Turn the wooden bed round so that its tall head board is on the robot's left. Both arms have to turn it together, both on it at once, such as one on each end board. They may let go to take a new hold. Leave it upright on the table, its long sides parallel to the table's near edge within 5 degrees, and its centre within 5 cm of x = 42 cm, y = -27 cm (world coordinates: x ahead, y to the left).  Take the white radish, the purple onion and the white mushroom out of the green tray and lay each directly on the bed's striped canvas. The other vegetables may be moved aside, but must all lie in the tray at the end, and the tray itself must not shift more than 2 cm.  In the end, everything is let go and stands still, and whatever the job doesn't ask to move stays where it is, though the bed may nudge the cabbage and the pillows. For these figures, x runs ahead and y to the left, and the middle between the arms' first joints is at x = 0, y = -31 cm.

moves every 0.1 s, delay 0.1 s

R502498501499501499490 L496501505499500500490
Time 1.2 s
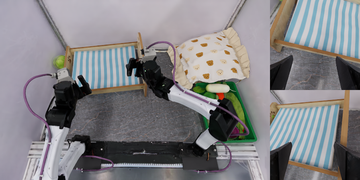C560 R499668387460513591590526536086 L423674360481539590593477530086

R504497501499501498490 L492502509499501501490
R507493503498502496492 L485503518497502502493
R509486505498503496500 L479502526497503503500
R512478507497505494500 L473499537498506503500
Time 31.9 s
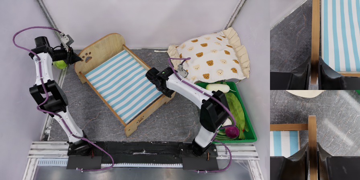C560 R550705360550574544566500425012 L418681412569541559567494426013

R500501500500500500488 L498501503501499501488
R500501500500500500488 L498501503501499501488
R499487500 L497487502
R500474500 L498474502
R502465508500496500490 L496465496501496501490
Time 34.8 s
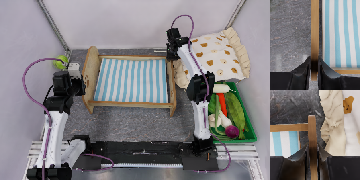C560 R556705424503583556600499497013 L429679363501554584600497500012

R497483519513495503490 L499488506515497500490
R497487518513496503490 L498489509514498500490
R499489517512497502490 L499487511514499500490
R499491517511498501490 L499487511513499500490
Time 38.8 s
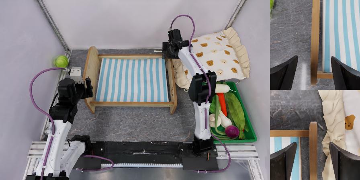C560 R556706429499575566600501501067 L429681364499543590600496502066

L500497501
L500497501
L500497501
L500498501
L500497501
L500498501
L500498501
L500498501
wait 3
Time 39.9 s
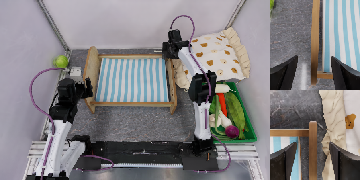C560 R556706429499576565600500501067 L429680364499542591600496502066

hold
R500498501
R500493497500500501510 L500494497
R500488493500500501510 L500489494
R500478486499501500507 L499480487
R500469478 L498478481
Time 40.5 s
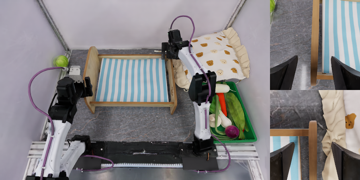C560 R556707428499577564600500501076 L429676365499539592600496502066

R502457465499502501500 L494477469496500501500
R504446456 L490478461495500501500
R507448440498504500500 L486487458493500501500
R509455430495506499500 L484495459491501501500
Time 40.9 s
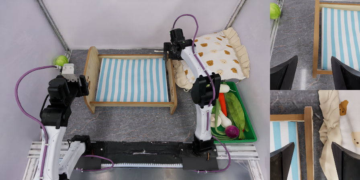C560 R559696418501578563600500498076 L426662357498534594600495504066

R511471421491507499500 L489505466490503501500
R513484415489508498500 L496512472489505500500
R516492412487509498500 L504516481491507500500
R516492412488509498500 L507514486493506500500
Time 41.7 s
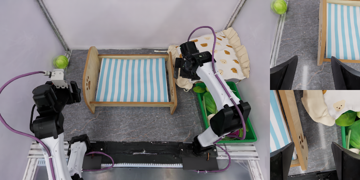C560 R568686368511587549599497484076 L423660348498538593600496503066

R549511427487509497500 L502509495496501500500
R556515432486509497500 L501506497
R558517435486508498500 L500504498
R556518437486505499500 L500502499
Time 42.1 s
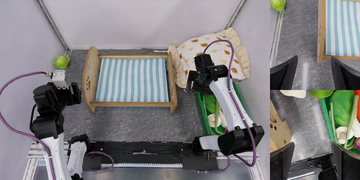C560 R586688347520590538595492470076 L423662347499541591600496502066

R553518438486502500500
R551519439485500501500
R549519441485499501500
R546521444485498502500
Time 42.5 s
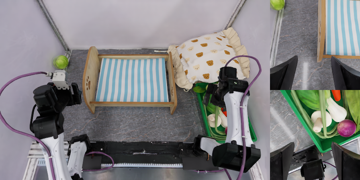C560 R605693328526593525590486459076 L423662347499541591600496502066

R540523451487496502500
R536522458490493503500
R530520470494491502500
R527518478497491502500
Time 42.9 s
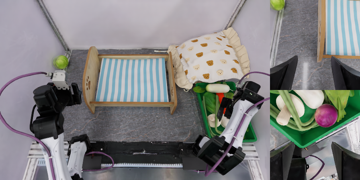C560 R619701311526596511587482455076 L423662347499541591600496502066

R520514487498491501500
R515511493499492501500
R508507499500493502500
R503505502501494503500
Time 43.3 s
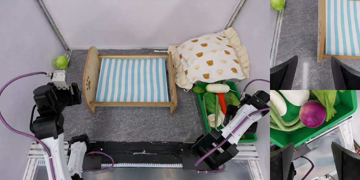C560 R624704306527596510588479458076 L423662347499541591600496502066

R500504504501495503500
R498504504501496504500
R497504504501497504500
R496504503501497504500
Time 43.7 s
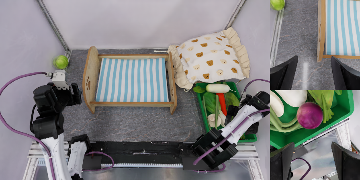C560 R625704306527596511589479460076 L423662347499541591600496502066

R496504502500498504500
R497503501500499503500
R498502500
hold
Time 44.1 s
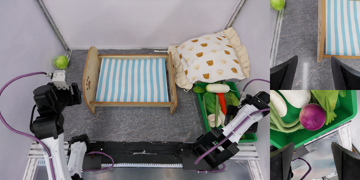C560 R625705307524596512591482462076 L423662347499541591600496502066

hold
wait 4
R504505502501500498500
R509510505502500497500
R513520507503499496500
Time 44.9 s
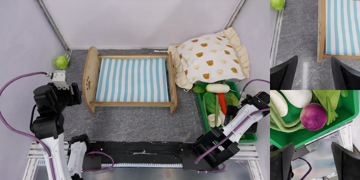C560 R624707307523597511591483462076 L423662347499541591600496502066

R518525510503499495500
R518531510503499495500
R519533511503499496500
R517529509503500496500
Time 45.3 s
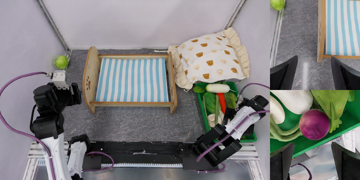C560 R626717307522597511591483462076 L423662347499541591600496502066

R516524509503500496500
R514518508503500496500
R512515508503499496500
R509511506502499497500
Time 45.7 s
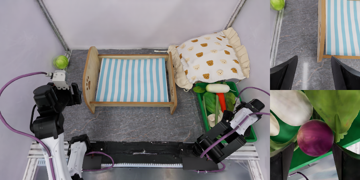C560 R627724307522597510591483461076 L423662347499541591600496502066

R507510505501499498500
R507506505
R506505505
R506504505
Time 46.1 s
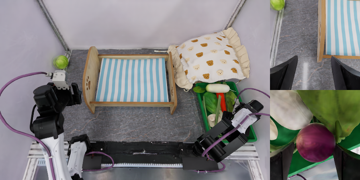C560 R628726307522597510591483462076 L423662347499541591600496502066

R506503505502499498500
R506502505502499498500
R506502505502499498500
R506502505502499498500
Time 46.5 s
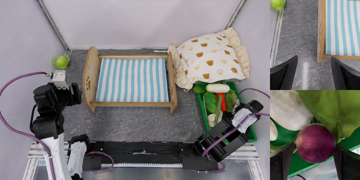C560 R628726307522597510591483462076 L423662347499541591600496502066

R505502504
R503501503
R502501503
R501501503
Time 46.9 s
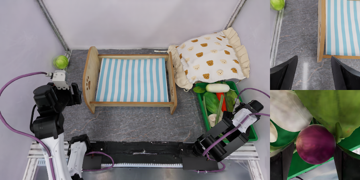C560 R629726308523597511591482462076 L423662347499541591600496502066

R501500502
R501500502501500500468
R501500502501500500469
R498501502501500501478
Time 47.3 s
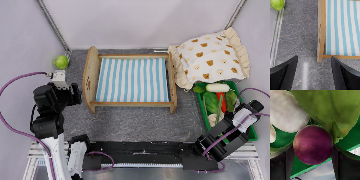C560 R630726308525596511590481462064 L423662347499541591600496502066

R497501502501500501482
R497501502501500501483
R497501501501500501483
R497501501
R498500501
R498500501
R498500501
R498500501
R498500501
R498500501
R498500501
R498500501
R498500500
R498500500
R498494501
R498488501
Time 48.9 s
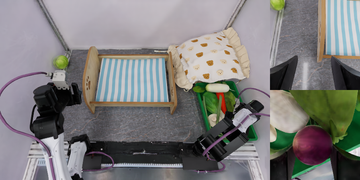C560 R630726308525596511590481462063 L423662347499541591600496502066

R497475501
R498462500
R494446504
R490436507498501496490
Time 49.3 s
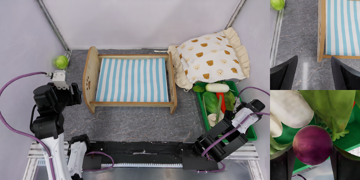C560 R628721310520597515591487462063 L423662347499541591600496502066

R472437514501493498490
R457442517504487501490
R443450521507483503490
R437454525508483503490
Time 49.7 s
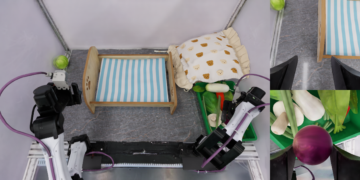C560 R617704320516595526596490475063 L423662347499541591600496502066

R435457529508484503490
R437458530509486503490
R440459532510488502490
R443460534511490502490
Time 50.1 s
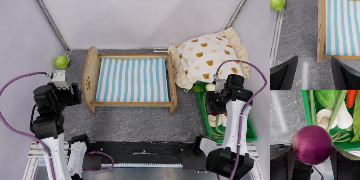C560 R593694333501592538600499501063 L423662347499541591600496502066

R444464540512491501490
R446468545512492501490
R448473552513495499490
R449476559514497499490
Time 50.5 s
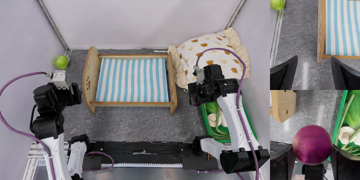C560 R570688343485590541597506521063 L423662347499541591600496502066

R449479566516499498490
R448481569517499498490
R447481572518499498490
R446479573519499499490
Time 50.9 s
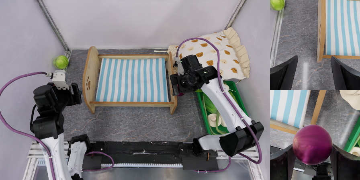C560 R550688359479588543595508531063 L423662347499541591600496502066

R445478574519498500490
R444478573519498500490
R442479571520496501490
R440482568520494501490
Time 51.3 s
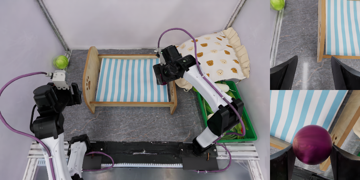C560 R530688377472584547591508540063 L423662347499541591600496502066

R437489559519496500490
R435495552517498500490
R438502539516500499490
R444507530515501499490
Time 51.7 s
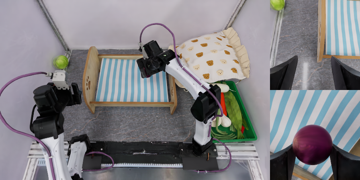C560 R508693389465580549586508550063 L423662347499541591600496502066

R459508525514504499490
R468506525514505500490
R478502527514507501490
R483501528514508501490
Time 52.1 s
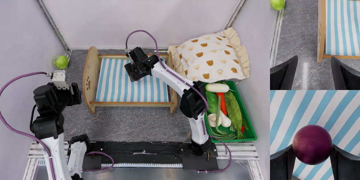C560 R496702390463579548585507553063 L423662347499541591600496502066

R489502526513508500490
R492506523512507499490
R496508520510507498490
R498509519509506498490
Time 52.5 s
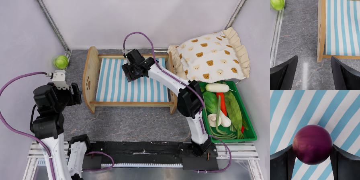C560 R493706393462577551585507552063 L423662347499541591600496502066

R499505518509506498490
R499501517510506498490
R500497517510506498490
R501495516509506497490
